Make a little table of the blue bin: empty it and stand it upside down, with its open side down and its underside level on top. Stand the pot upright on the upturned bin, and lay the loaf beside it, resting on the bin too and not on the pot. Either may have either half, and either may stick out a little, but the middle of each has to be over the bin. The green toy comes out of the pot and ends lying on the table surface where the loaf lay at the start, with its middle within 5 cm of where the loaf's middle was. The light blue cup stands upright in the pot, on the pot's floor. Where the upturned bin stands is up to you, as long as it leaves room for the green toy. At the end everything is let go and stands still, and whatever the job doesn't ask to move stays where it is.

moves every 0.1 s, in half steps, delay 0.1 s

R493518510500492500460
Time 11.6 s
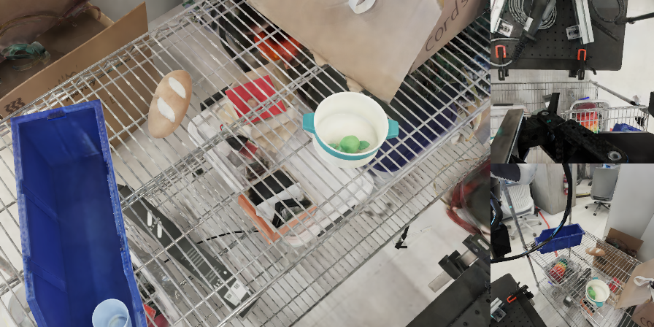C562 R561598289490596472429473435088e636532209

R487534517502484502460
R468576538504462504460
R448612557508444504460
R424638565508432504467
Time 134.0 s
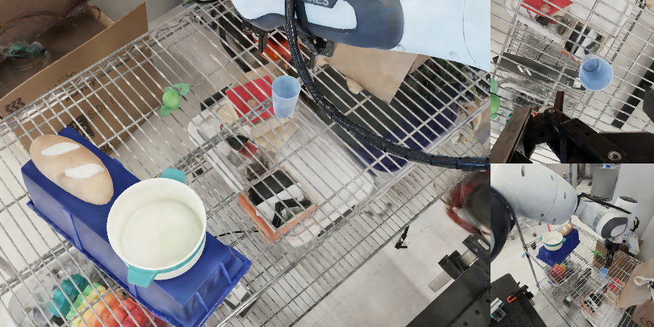C562 R514678391501600500592499461080e568575290

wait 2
R502514498
R504530498
R506558500
R506584500
R504592506
R501592510
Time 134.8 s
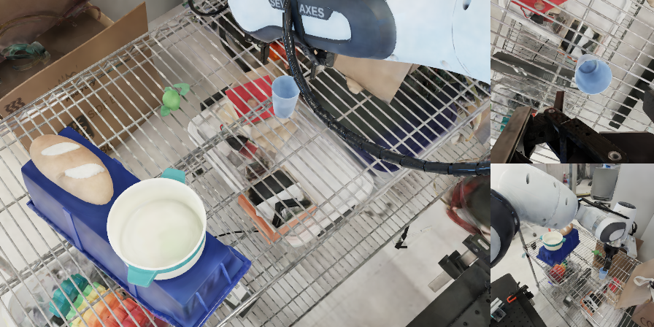C562 R515685390502600498592497460080e567578291

R497584512504498504500
R493576514506498504500
R491562513506498506500
R489552513504498506500
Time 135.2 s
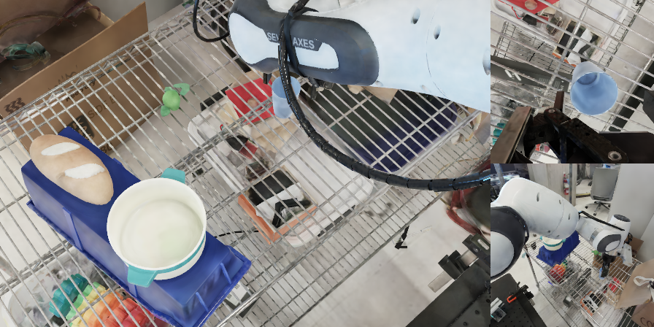C562 R517697390504600498591496460080e565584292

R489534513504498506500
R487518515504496506500
R487508515504498508500
R487502513504498508500
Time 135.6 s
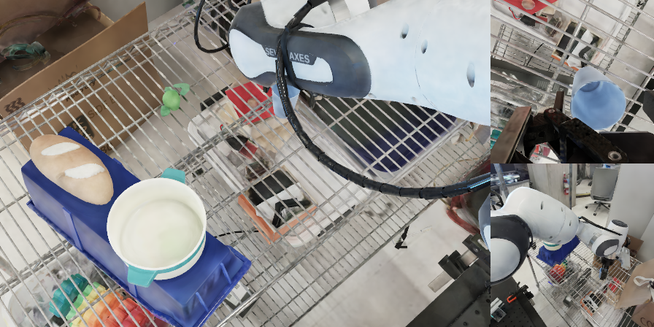C562 R517702390504600499591496460080e565587293

R489502511504498506460
R491504511504496506460
R494504508502496506460
R498504506502496504460
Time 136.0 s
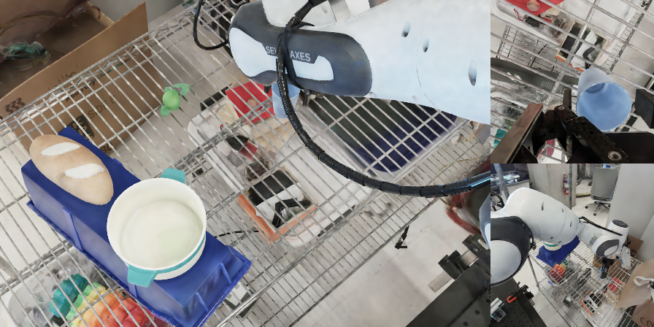C562 R516702391502600500591498460062e565587294

R500502504500496502460
R500502500500498500460
R500502498500498500460
R500502498500500498460
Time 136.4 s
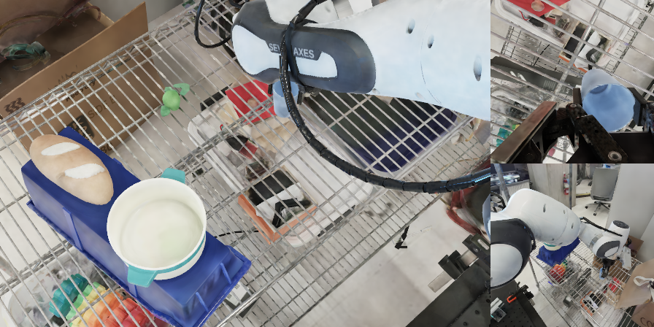C562 R515702392500600500592500461049e566588294

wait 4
R500488498
R500474498
R500464498
R502454498
R506456496
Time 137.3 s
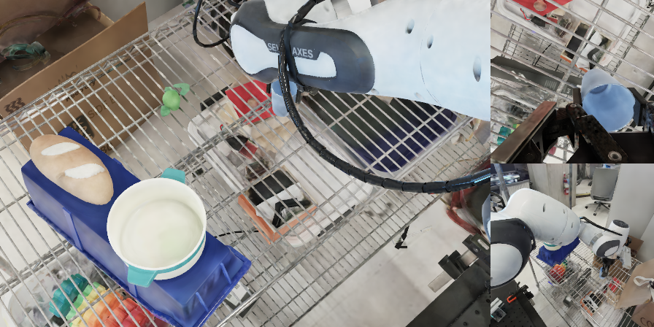C562 R514701392499600501592501461049e566587294

R508462493
R513470491
R515476489
R515478487
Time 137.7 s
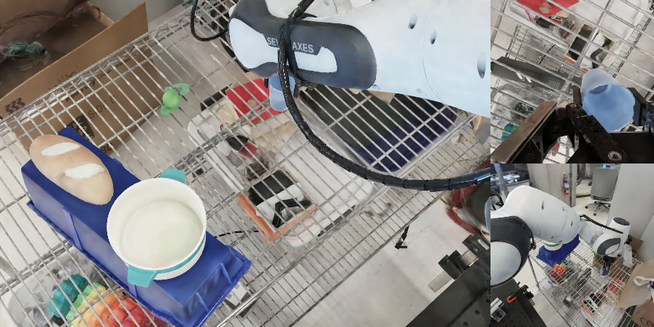C562 R514699393499600502592502461049e566586294

R513478489
R511482489
R509490491
R506498492
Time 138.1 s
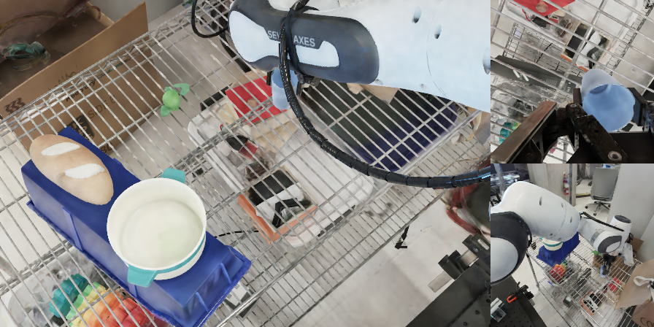C562 R515696392500600500592500461049e566585293

R504504496
R502504500
R500504504
R500502504
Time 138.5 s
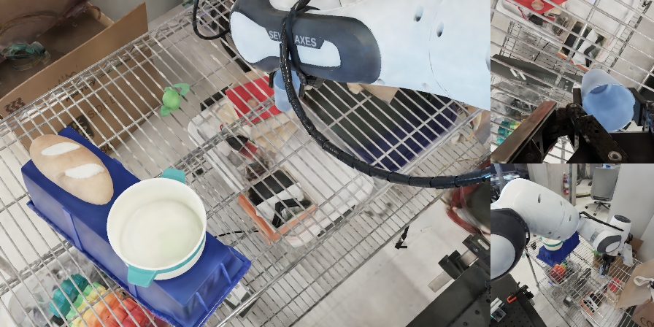C562 R516696391501600499592499461049e566583293

R498500506
R498500506
R498500504
R496500504
R496500504
R496500504
R498500504
R498500506
R498500504
R498500504
R498502504
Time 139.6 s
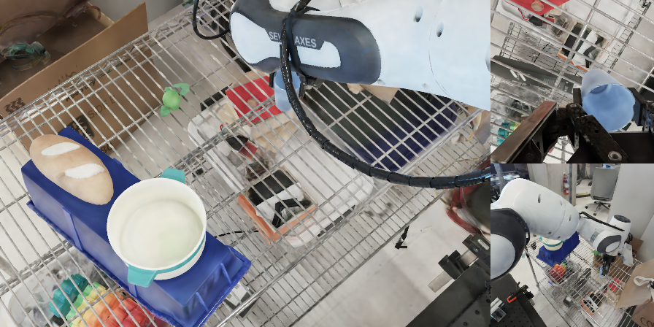C562 R516696391501600500592499460049e566583293

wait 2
R498482502500498500490
R500464502
R498416496500492500490
R499374488498490500490
R486344459496482500490
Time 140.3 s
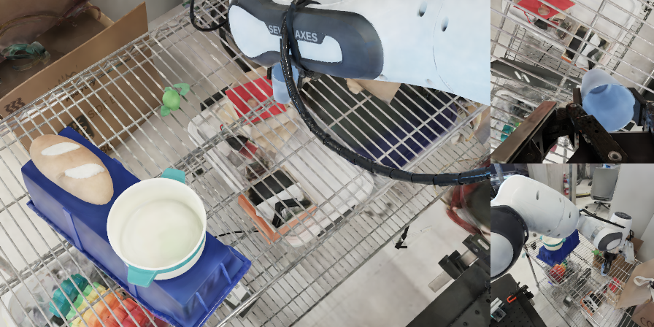C562 R514689393500600503592501462049e567579291

R478330431494476500490
R463350390492468498490
R452376359492462496490
R442410336492460496490
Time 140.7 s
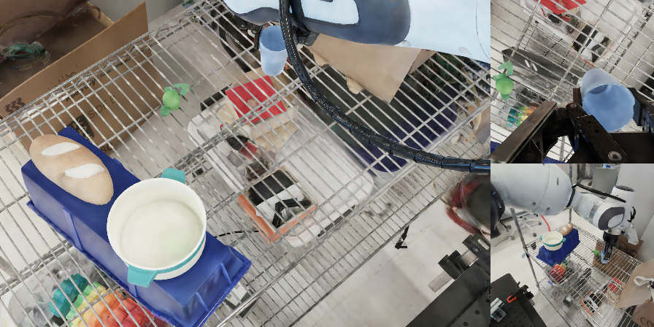C562 R508667388499600504595502470049e568569286

R437434324492458496490
R437448318492458498490
R439450320492456498490
R438450326494456498490
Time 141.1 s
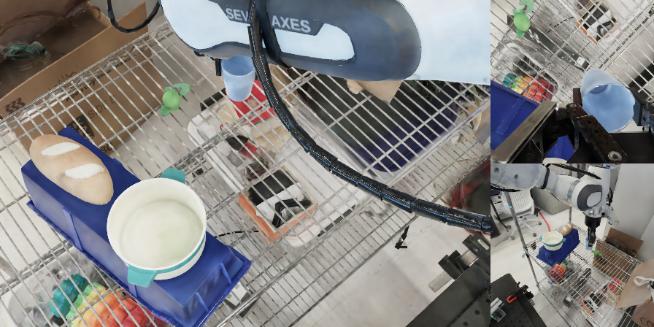C562 R494656365500600503599500488049e567557274

R438446330496458500490
R438446334496458500490
R438446334496458498490
R440464338496458498490
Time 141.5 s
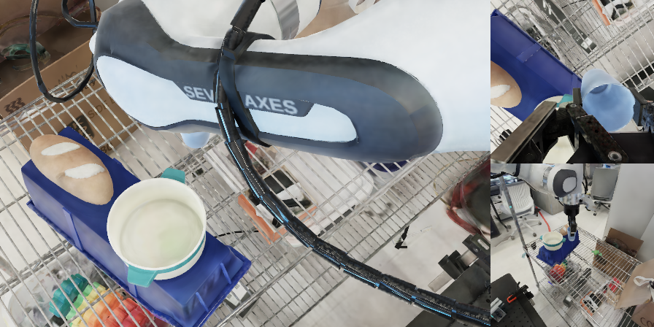C562 R480648342499600503600500507049e567549263

R440480340494458496490
R463542382494466496490
R487596423494476496490
R508618466496484496490
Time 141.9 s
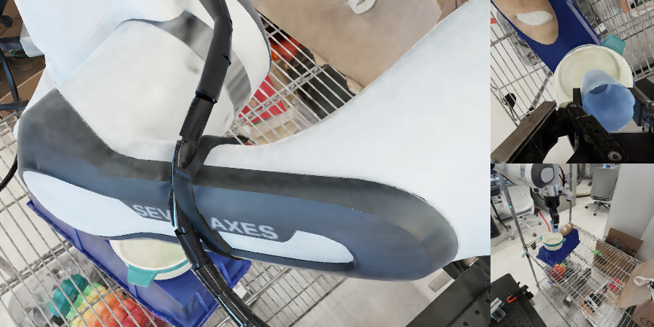C562 R468646320499600502597500524049e566546257

R512620495498490498490
R510594505498492500490
R506568504498494502490
R504546504498494502490
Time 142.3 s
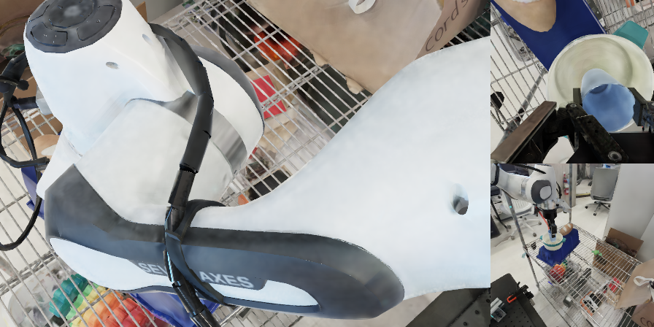C562 R469662317501600502596498527049e563549257

R502536502
R502524500
R502518500
R502512500
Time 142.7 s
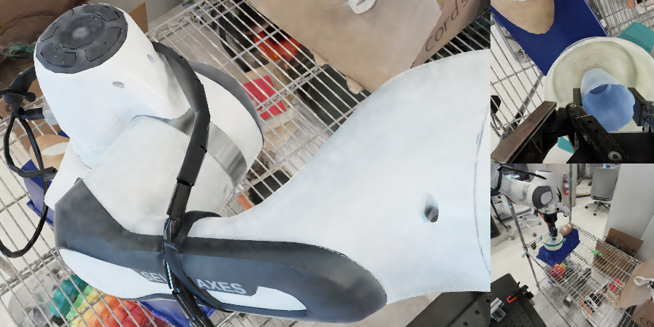C562 R469666317501600502596498527049e561551258

R502510500
R502510500
R502510500
R502508498496498502533
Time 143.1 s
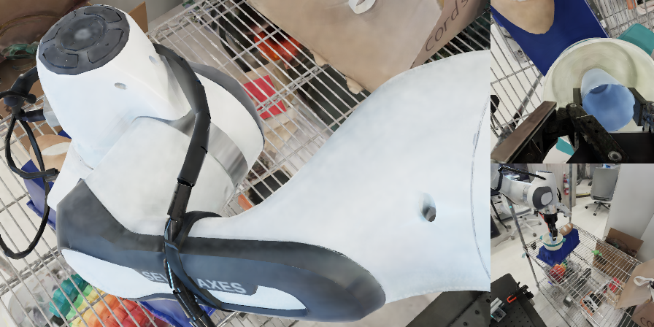C562 R470667318501600502596498529049e561551258

R498504496496500502533
R496500494498500502533
R496498496498502502525
R498498496500502502515
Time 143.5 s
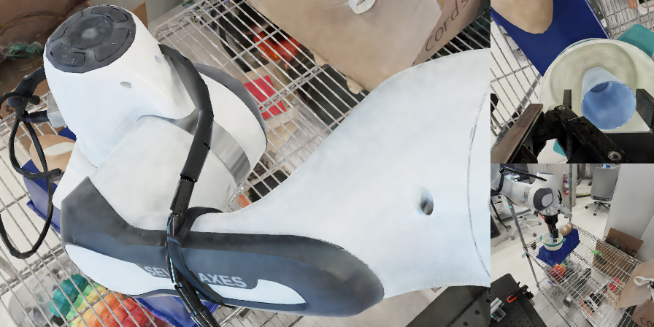C562 R470668318501600501596499530071e561551258

R500498498500502500506
hold
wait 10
R502478498
R502456498
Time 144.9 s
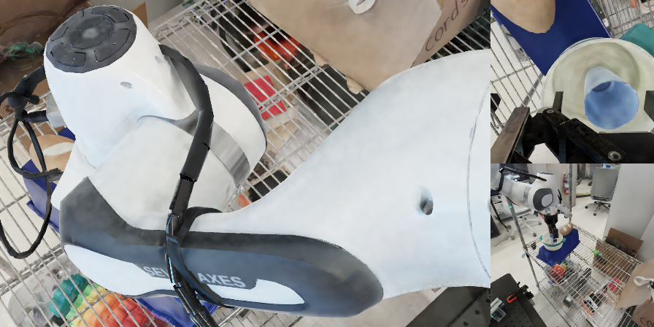C562 R469667318500600501596500529082e562551258

R522410503
R544372509
R581370519500500498507
R615386523500498498507
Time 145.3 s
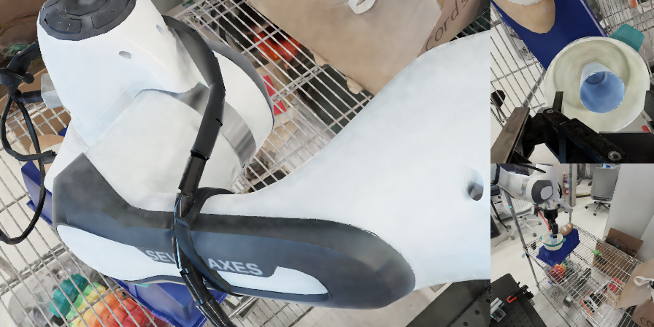C562 R471657318499600501596501528082e565547257

R617424519500496496505
R605454514500494496500
R572478506500492496500
R544492503500492496500
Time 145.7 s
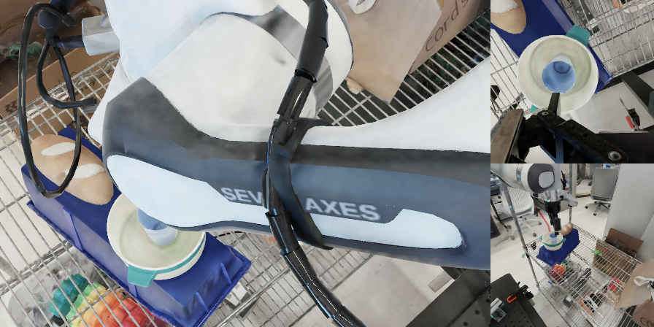C562 R484644322498600500597502526088e576539254

R524498501502492496500
R516500505502492496500
R512498507502492496500
R509496509504492496500
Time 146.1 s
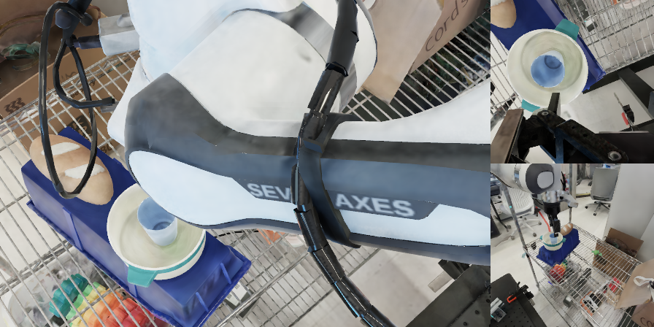C562 R487644321499600499597501526088e578537253

R508496506502494496500
R508496504
R506498502
R504498502
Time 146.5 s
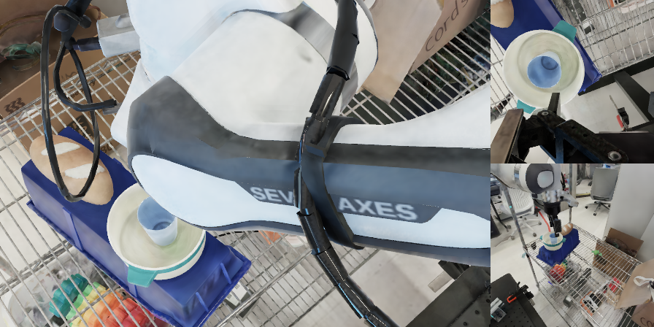C562 R488644322500600501596500529088e578537253

hold
hold
hold
hold
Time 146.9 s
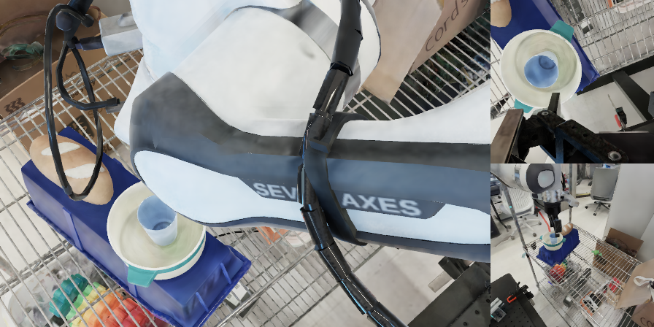C562 R489644322501600500596499529088e579537253

hold
hold
hold
hold
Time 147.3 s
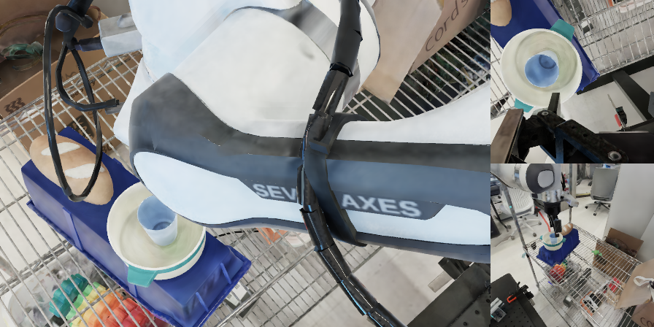C562 R489644322501600500596499529088e579537253

hold
hold
hold
hold
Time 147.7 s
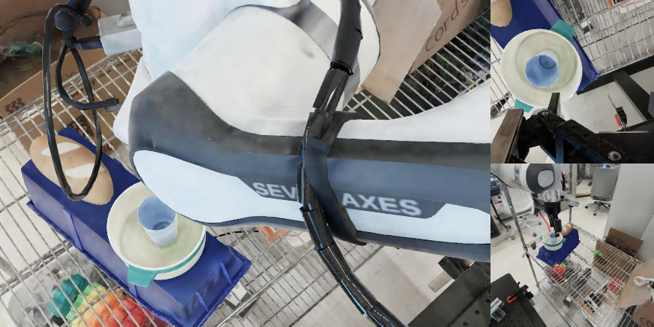C562 R488643322501600500596499529088e579537253

hold
hold
hold
hold
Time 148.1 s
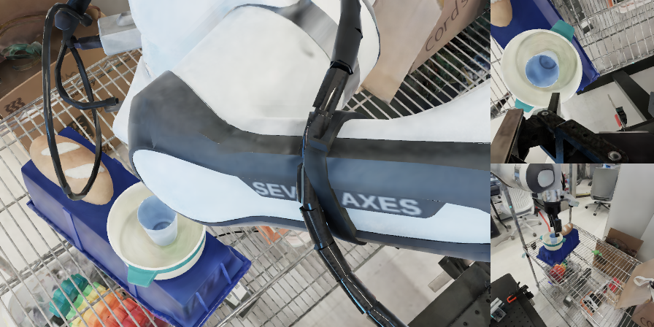C562 R488643322501600500596499529088e579537253

done
